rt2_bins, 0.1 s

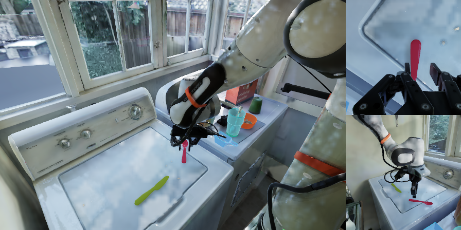R 444 -14 65, 0 4 -100, 66 75 3, 40. Camera 1 393 652, 66 -50 -56, -61 -80 0

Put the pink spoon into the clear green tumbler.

0 128 128 128 128 128 128 141
